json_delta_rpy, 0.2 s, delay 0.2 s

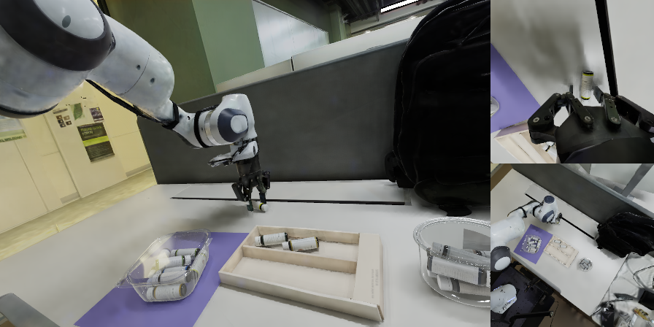R 756 44 21, -3 1 -100, 93 -37 -3, 48. Camera 154 -334 341, 82 52 -24, 48 -85 -22

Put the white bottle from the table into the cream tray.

{"arm": {"position": {"x": -0.1, "y": -0.1, "z": -0.7}}}
